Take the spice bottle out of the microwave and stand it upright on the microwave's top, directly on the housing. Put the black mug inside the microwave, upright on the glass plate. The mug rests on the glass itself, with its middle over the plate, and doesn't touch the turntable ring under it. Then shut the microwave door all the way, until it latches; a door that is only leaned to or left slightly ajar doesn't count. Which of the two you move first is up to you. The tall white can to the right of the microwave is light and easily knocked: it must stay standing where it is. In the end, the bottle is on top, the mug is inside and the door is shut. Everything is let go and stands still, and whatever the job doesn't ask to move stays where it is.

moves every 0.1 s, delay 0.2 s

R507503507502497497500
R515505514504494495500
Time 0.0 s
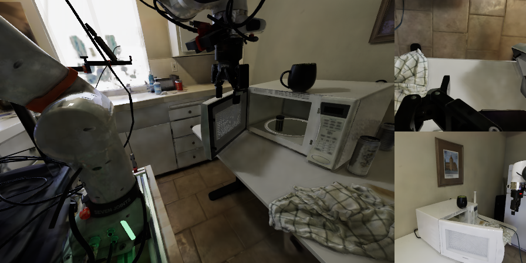C524 R521531366496600503459496591083e416444314

R528511526508488490500
R537515535511484487500
R545519543514480485500
R549521546515478484500
R553524550516477482500
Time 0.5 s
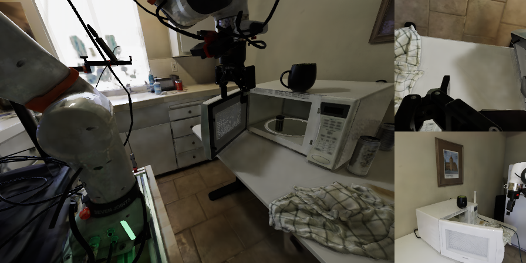C524 R529533374507599510448495585083e420443314

R556525551516478481500
R558528552516480480500
R559530552515483480500
R554529545513488482500
R550527539510491484500
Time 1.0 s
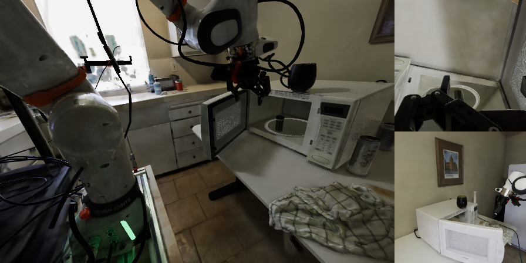C524 R548541393524590536426493567083e436440318

R546521533508494486500
R544516530507495487500
R544515529507497488500
R545515529507498487500
R549519533508499487500
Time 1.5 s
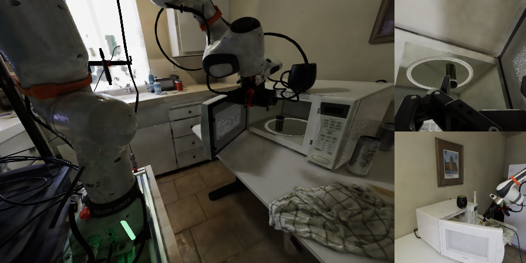C524 R561551407534578553419495559083e454442332

R551523538510500487500
R558529544512502485500
R564535547514504484500
R567538545514505484500
R567540543514506484500
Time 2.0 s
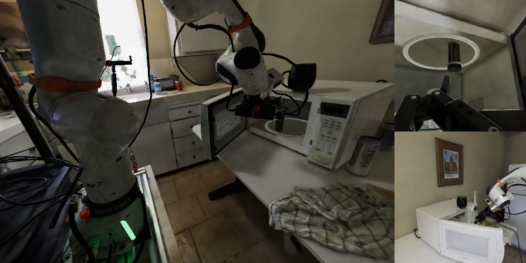C524 R574559420544564563420497559083e464448350

R558534535511505487500
R548527528508504489500
R533514518504503492500
R523503510502502494500
R516496504501501496500
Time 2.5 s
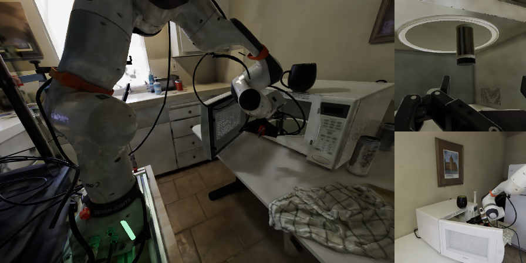C524 R591572434556546569423498564083e476462368

R511492501500500497500
R509493499
R507495498
R505497498
R503499498
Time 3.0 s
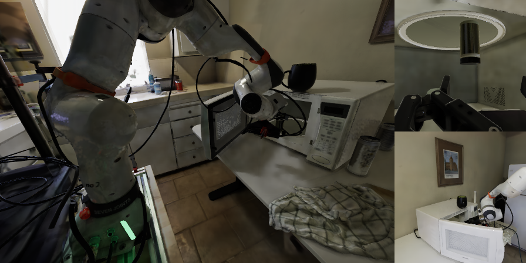C524 R594573436558543569424499565083e478465371

hold
hold
hold
R499501502
R499501502
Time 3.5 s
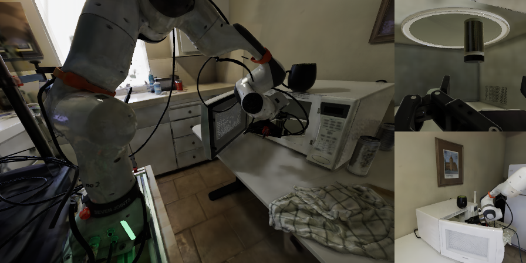C524 R596572435559543569424500565083e478466371

hold
hold
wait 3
R506506505501500499500
R510512511502500499500
R518521521503501498500
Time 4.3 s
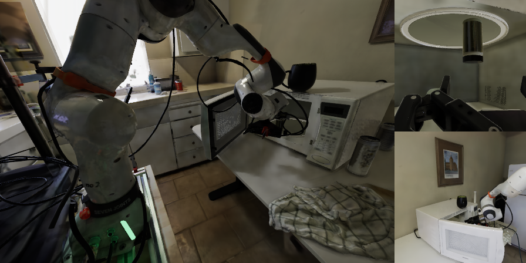C524 R595572436558543569424500565083e479466371

R524530528503501497500
R529535533503500496500
R532538536503500496500
R534535536503500497500
R535531536503500497500
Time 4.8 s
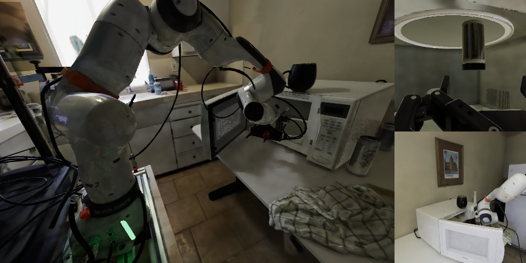C524 R601579443560538570424500565083e483475376

R534524535
R533519535
R529514531
R526511528
R518507520
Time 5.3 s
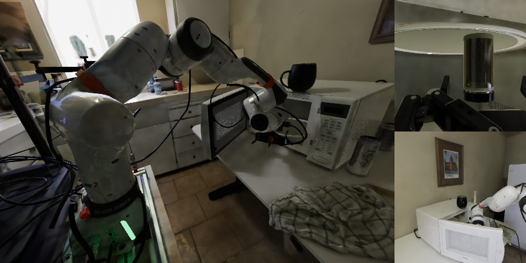C524 R611590455560534572423501564083e490492383

R511504513
R506503507
R503501504
R502500503
R501500503
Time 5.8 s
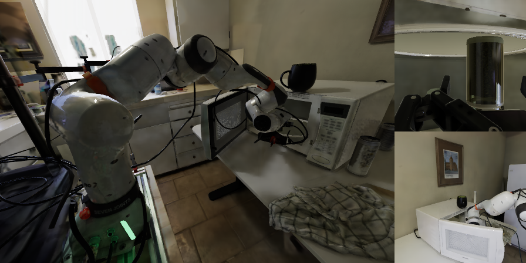C524 R616592460561533572423501564083e493501384

R500500503
R499501502
R498501501
R497502501
R497501501
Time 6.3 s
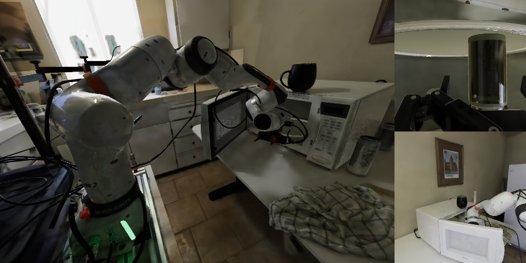C524 R617592461561534571424500565083e493502384

R498500501
hold
hold
hold
hold
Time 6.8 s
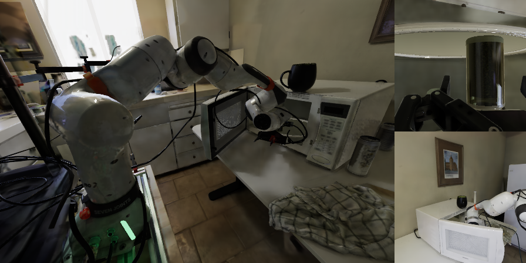C524 R617592461561534572424500565083e493502384

hold
R500499499500500500460
R500499499500500500460
R500499499500500500460
R500499499500500500460
R500499499500500500460
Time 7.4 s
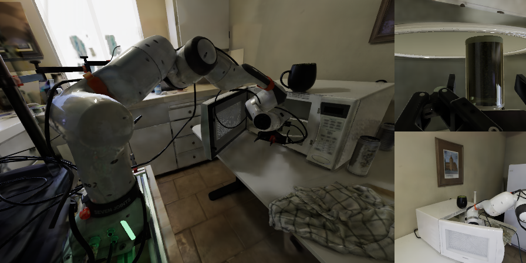C524 R617592461561534572424500565067e493502384

R499500500500500500460
R499500500500500500460
R499500500500500500460
R499500500500500500460
R499500499500500500460
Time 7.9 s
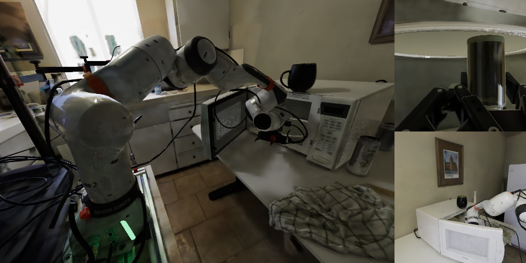C524 R617592461561535572424500565044e493502384

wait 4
R498489497
R496478495
R483473481
R471469468
R456471453
R446473443
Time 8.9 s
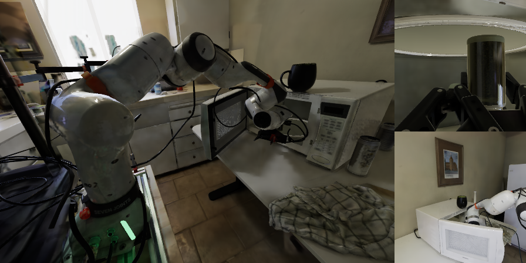C524 R616590458561535571424500565044e491497384

R442470434
R441465430
R452452429502500498490
R462440430502500497490
R480428436502500497490
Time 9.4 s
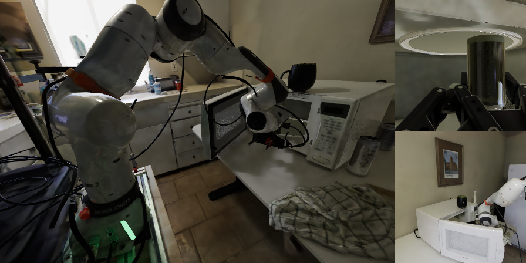C524 R602584437561538570425499566044e484477377

R495420441503500496490
R507417446503500496490
R515418448503501497490
R520420448502502498490
R522421449502502498490
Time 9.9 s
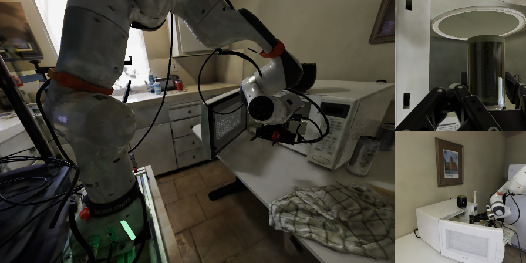C524 R598563412562537569426500567044e476458361

R523421450502502499490
R524422450502502499490
R528422452501503498490
R533421454501503497490
R546431474501503497490
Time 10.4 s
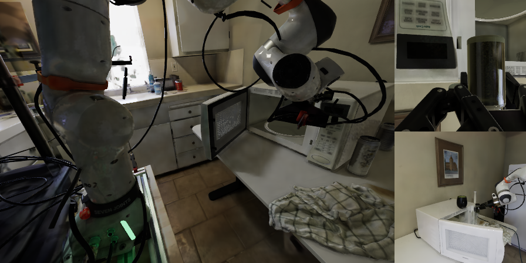C524 R606539392564538567428499569044e471449346

R557441493501502497490
R563463519
R567484538
R568503551
R570513557
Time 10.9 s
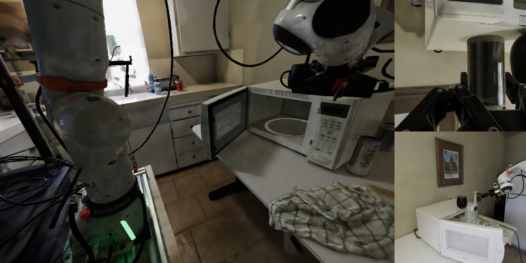C524 R619517384567535566430499571044e471448342

R565519551499500498490
R561521543
R547522528501501497490
R536520515502501497490
R526510507502501497490
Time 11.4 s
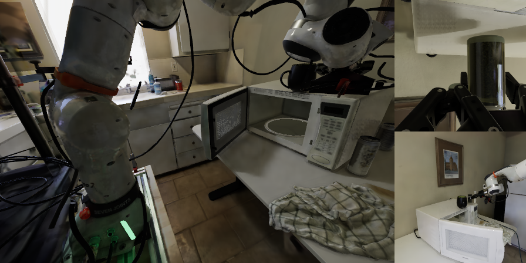C524 R636524401565537566429499570044e484460356

R519499504503501496490
R514498503502500497490
R511498504501500497490
R511498504501500497490
R511498504501500497490
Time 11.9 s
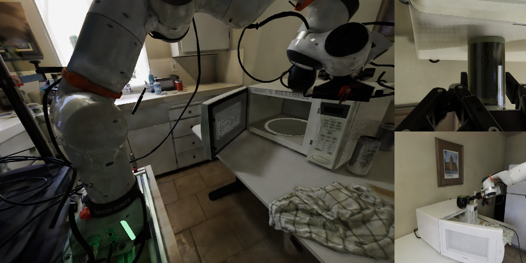C524 R641528403566537565430499571043e489466359

R510498503501500497490
R507498502
R504498501
R501499501
hold
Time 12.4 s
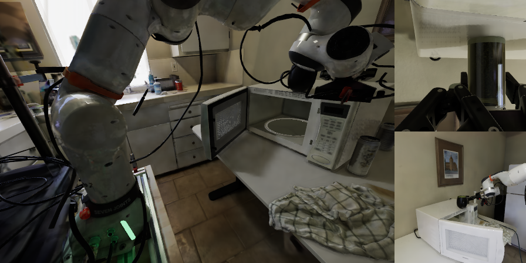C524 R643528404567535566430499572043e491468359

hold
hold
hold
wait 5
R499499500500500500529
R499499500500500500529
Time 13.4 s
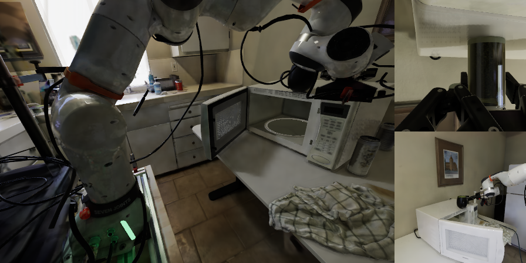C524 R644528404567534566430500571043e491468359

R499499500500500500529
R499499500500500500523
R499499500500500500515
R499499500500500500507
hold
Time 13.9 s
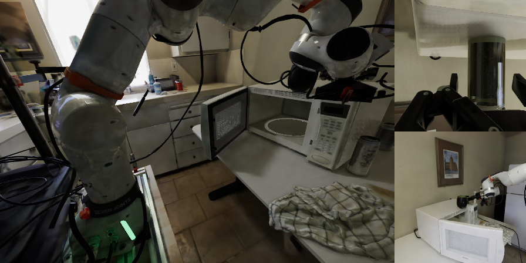C524 R644528404567534566430500571070e491468359

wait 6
R493494493
R487488487
R475476480
R465467474
R453461485500500503500
R443458499501500505500
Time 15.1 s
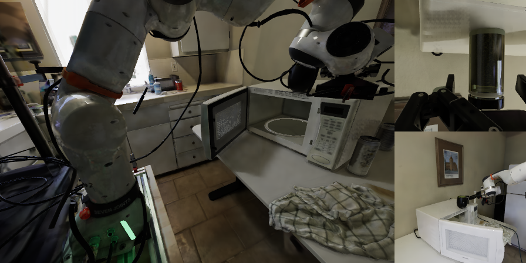C524 R642524401568533565431500572073e488465357

R439462525502501508460
R439468544504502511460
R442474557504503512460
R446477560504504512465
R453480555504504511473
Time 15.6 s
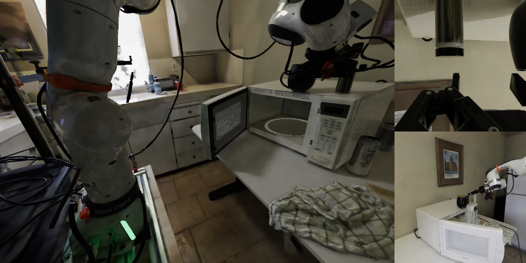C524 R625508407568535564433496574057e474452350

R460481548504504510482
R471485534503503509490
R479489523503503507500
R490495510502502505500
R496500501501502504500
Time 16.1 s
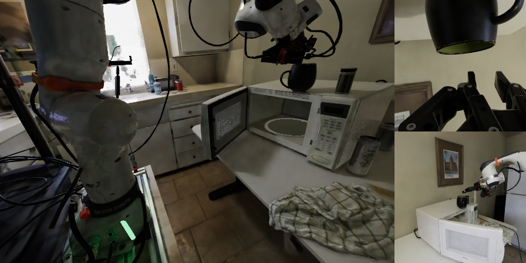C524 R607500428567540563436487576026e465448350

R500502497501501503500
R501503496501501503500
R501502497
R502501497
R502501497
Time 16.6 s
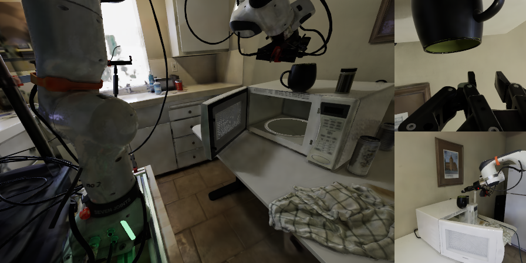C524 R605499430567541562438484577026e464448350

R502501498
hold
hold
hold
hold
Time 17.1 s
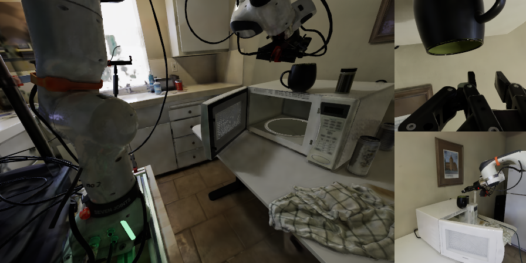C524 R606499430567542562439483577026e464447350

hold
hold
hold
hold
hold
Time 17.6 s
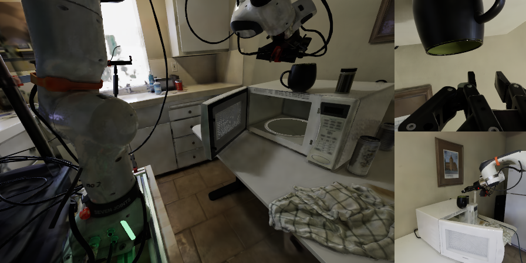C524 R606499430566542562439482577026e464447350

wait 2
R507504507
R514508514
R521515520
R528521525
R525525523
